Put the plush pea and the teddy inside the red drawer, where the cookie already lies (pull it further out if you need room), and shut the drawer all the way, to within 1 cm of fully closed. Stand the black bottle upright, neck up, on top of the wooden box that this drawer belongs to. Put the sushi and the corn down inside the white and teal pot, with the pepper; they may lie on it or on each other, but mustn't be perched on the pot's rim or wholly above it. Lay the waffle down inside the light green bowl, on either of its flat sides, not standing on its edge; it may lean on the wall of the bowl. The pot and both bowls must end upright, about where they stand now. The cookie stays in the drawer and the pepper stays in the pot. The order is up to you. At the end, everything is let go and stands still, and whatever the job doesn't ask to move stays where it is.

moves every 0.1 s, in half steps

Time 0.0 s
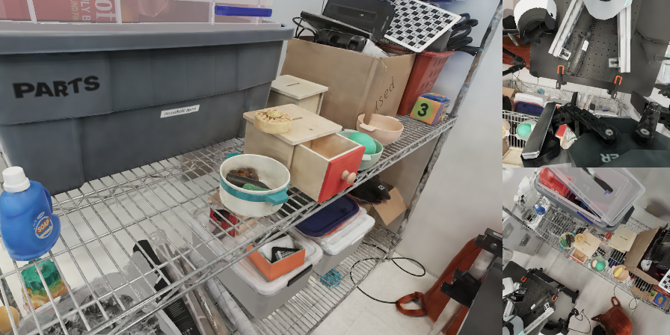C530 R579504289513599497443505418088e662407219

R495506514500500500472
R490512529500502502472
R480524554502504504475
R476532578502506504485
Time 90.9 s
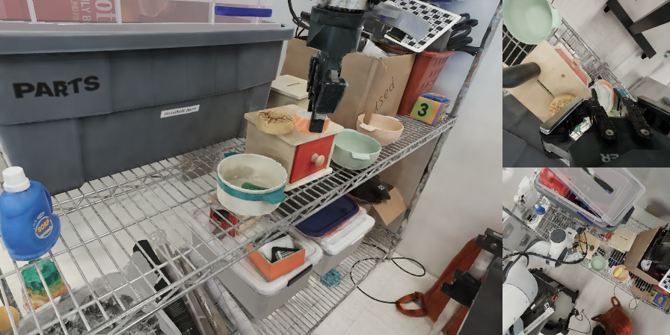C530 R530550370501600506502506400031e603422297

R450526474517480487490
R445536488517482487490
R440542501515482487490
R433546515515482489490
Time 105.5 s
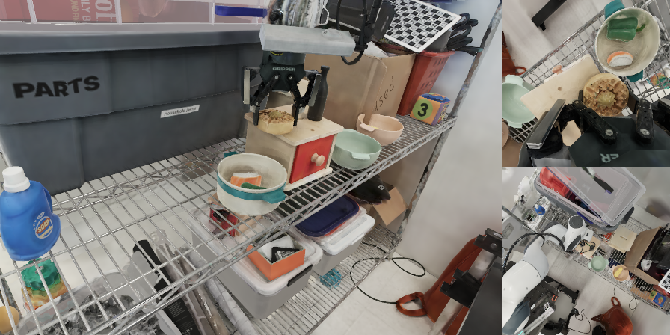C530 R517559390501600500401501484071e586445304

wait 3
R502486498
R502470496500498500490
R511432481500486500490
R521400464498474498490
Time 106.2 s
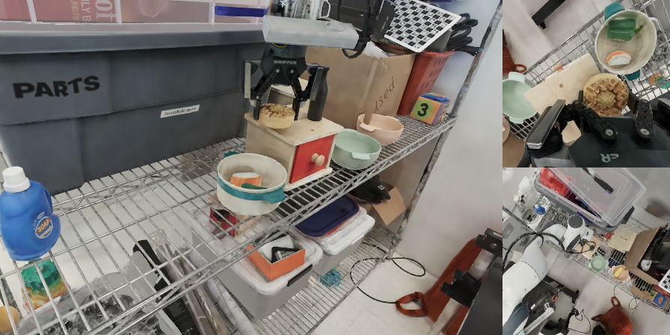C530 R517555390500600501402500480071e587441303

R532374447498464498490
R541358437496460496490
R558366443496454496490
R573382454498450496490
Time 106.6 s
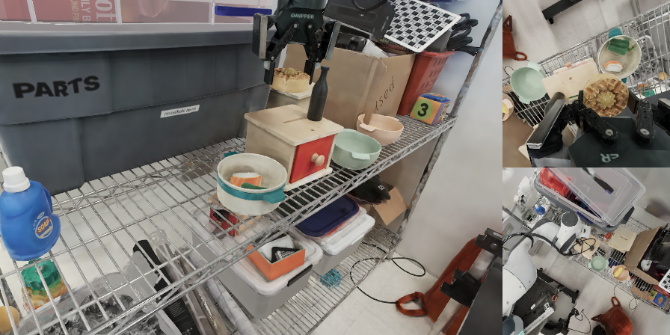C530 R521536384499600501408500461071e593428297

R590412477498446496490
R602438494498446496490
R580466500498460496490
R577482512498462496490
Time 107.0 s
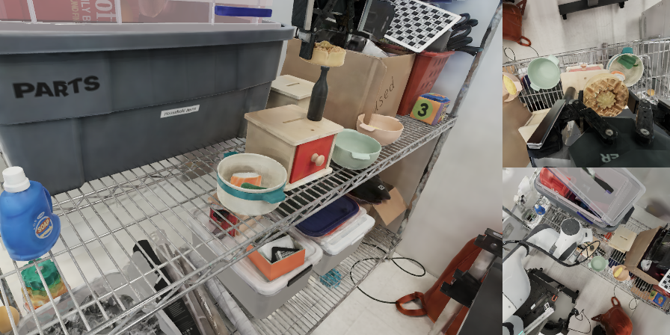C530 R533525384499600500420499441071e601419292

R576490520500458496490
R562494519500464496490
R569496531500464496490
R573498538500460498490
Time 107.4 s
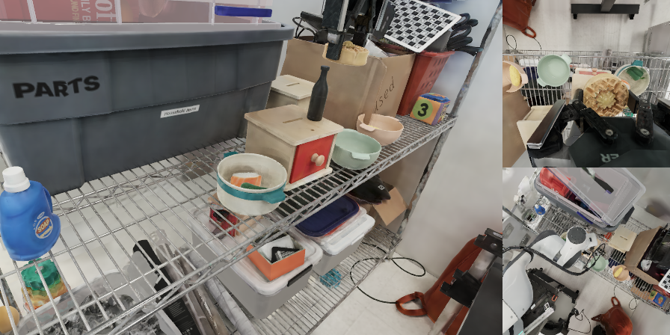C530 R543525387499600499432499427071e605417293

R563498535500464498490
R565510541502462498490
R566520543502458498490
R549520538502464498490
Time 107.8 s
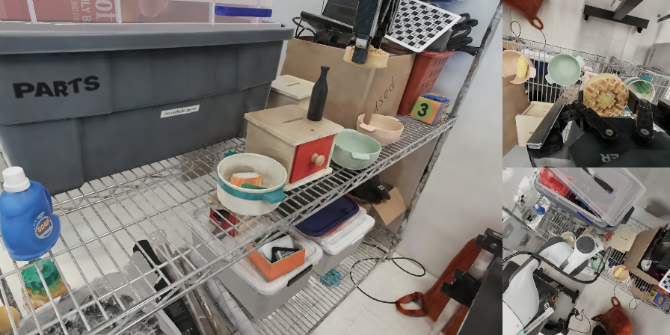C530 R553527391500600499446499416071e609417295

R544536545502464498490
R540552553502462500490
R532556554504464500490
R529570558502466500490
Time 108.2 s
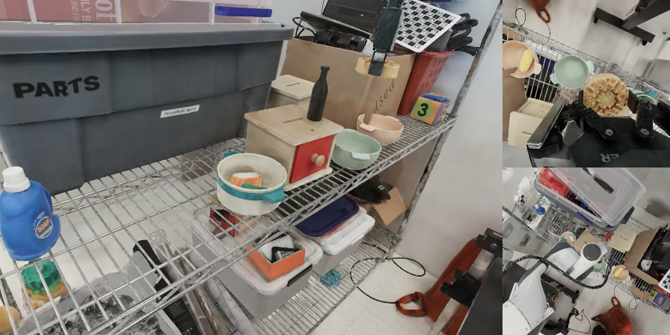C530 R561532395500600499462499408071e611419298

R525578560502464500490
R519582565502464500490
R513588567504466502490
R509594569504468502490
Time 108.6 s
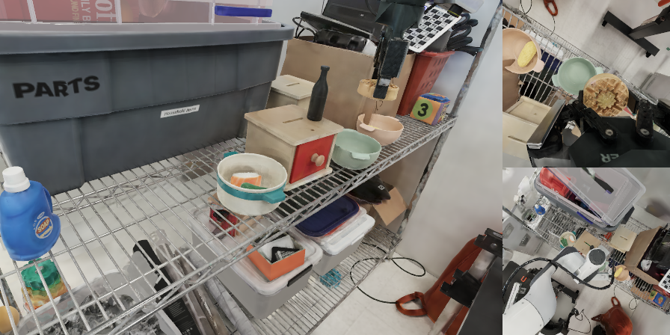C530 R566544400501600498478499402071e611425304

R505596570502468502490
R498572558502476502490
R496572558502478502490
R495576561504478502490
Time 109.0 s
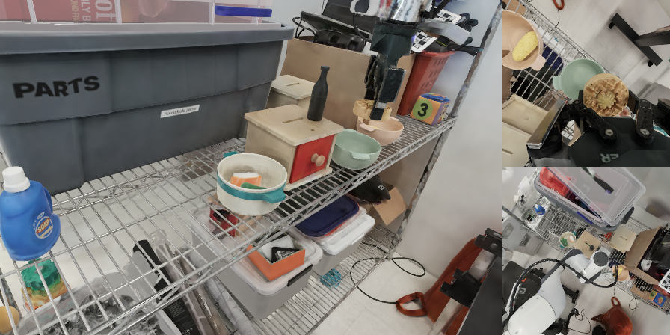C530 R567555404501600498490498400071e611432310

R495580561504476502490
R494578557504480502490
R494574555502482502490
R492550547502488502490
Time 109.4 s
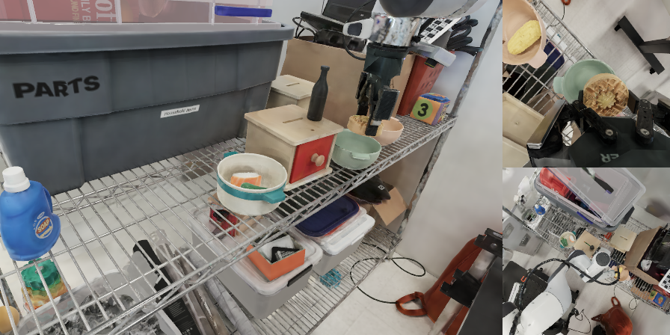C530 R568565407501600498500498400071e610439314

R491530541504492502490
R491530539
R491538537
R491552535
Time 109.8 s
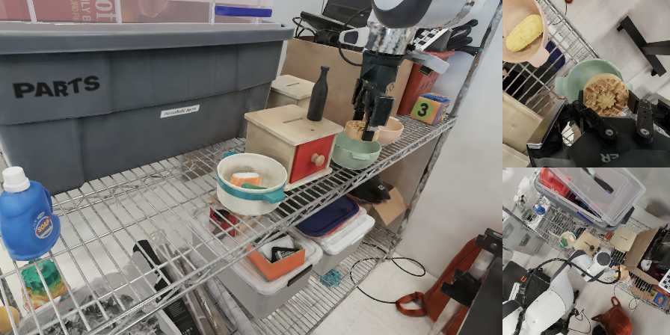C530 R568569409501600499502499400071e610443316

R491562533
R492554531
R492550529
R494542529
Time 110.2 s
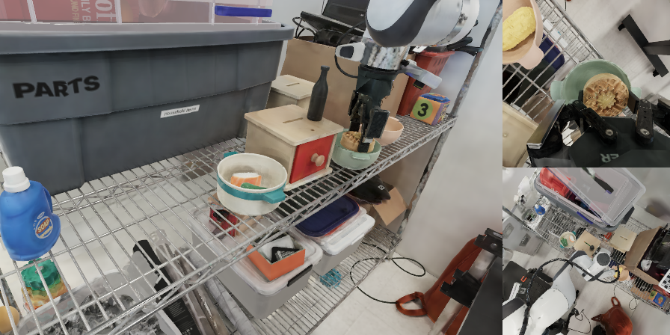C530 R567576409501600498502498400071e609447318

R494536529
R494532529
R496528528
R496528526
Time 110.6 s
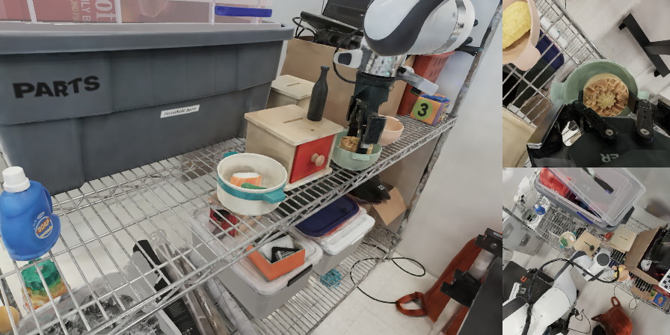C530 R567579410500600498502498400071e609450319

R496528524
R498530524
R498528524
R498522524
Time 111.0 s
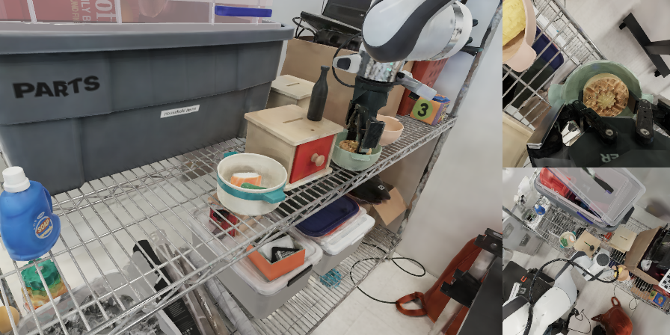C530 R567581409500600498502498400071e609451319

R498518524
R498514526
R498512526
R498512526502500500514
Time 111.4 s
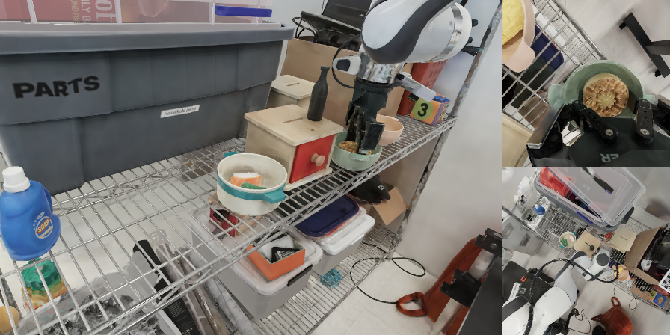C530 R567582410500600499503499400071e609452319

R498512524502500500508
R498512522502500502508
R499508514
R499502508
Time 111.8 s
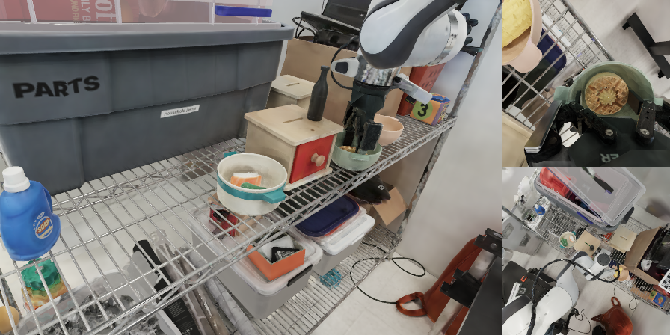C530 R567583412500600500503500400078e609455320

R498498504
R496494500
R498496496
R498496494
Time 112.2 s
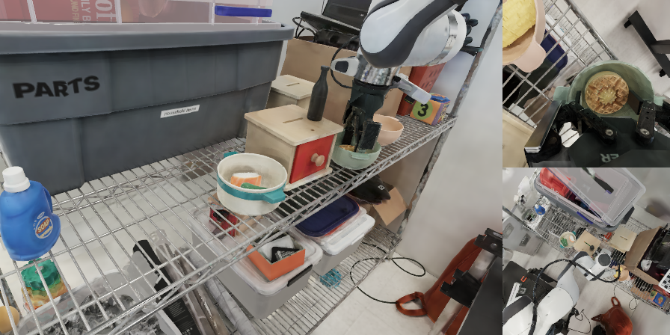C530 R567583413499600500503500400078e609455321

R501498492
R504498494
R504498494
R504498494
R504498494
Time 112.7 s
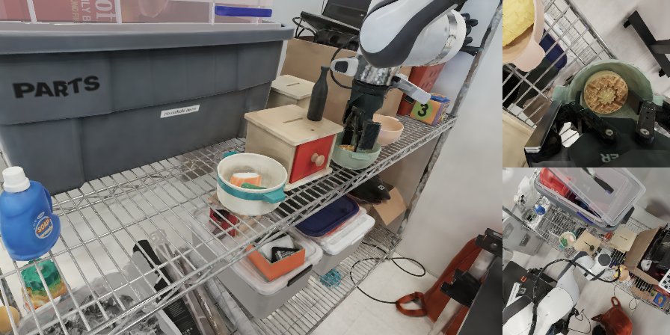C530 R567583413499600500503500400078e609455321

R502498496
R502498496
R502498496
R502498496
R502498496
R502496498
R502496498
R502496500
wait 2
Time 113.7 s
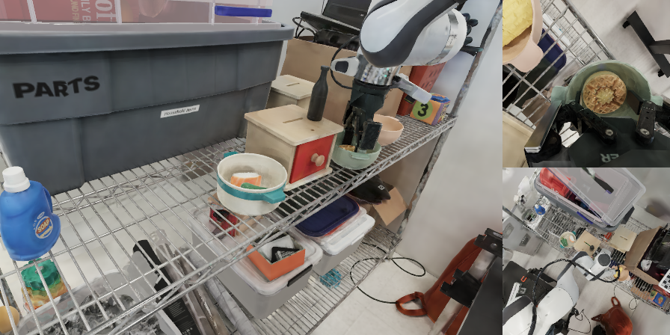C530 R567583412499600500503500400078e609455321

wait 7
R498488498
R500474498
R500456496
R500440494
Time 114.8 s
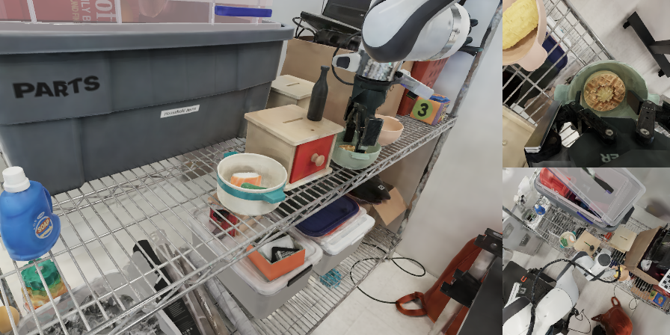C530 R567580413500600500503500400078e610452320

R503426490500506500500
R505416486500512502500
R523418492500526504500
R542422499499538508500
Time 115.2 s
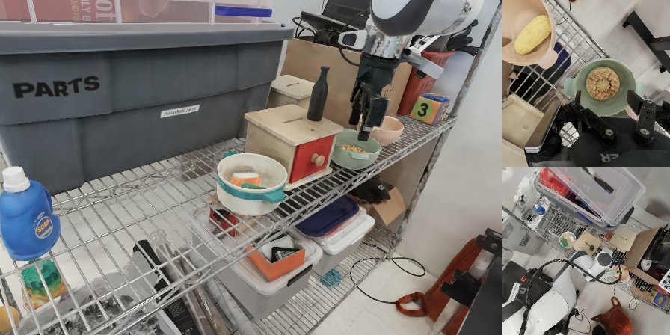C530 R568568414499600503495503400078e611445317

R561434509499546512500
R571442517499550514500
R576450522499550516460
R574456528501550516460
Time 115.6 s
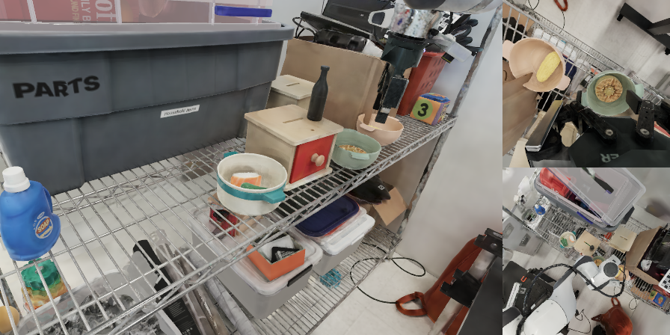C530 R579559417496600504471502404071e616438315

R567464533503550518462
R559470540503550518472
R552484546503550518482
R546494553503550518491
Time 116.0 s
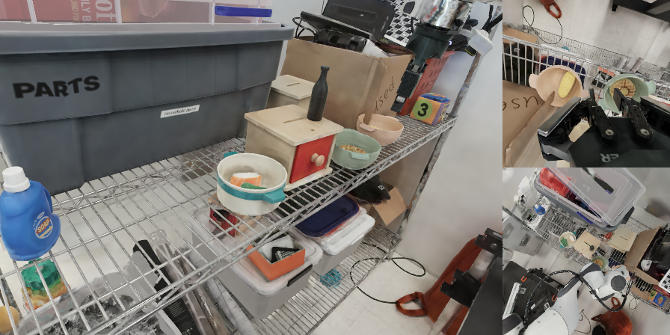C530 R590555422491599507447501415038e621436315

R539512567505552518500
R530526578505550518500
R513528569505536514500
R503542568503528514500
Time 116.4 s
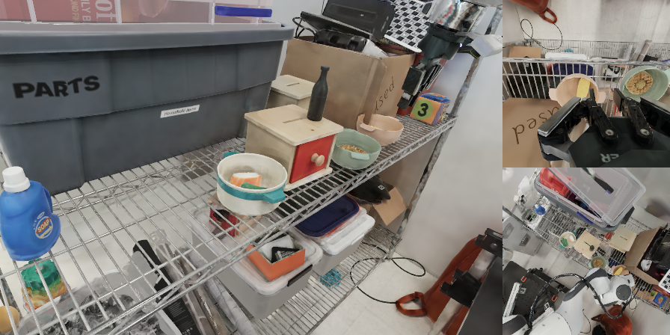C530 R597555429487599510430498429038e623439316

R495546567503524512500
R493548567503522512500
R495544565505520512500
R496540558505516510500
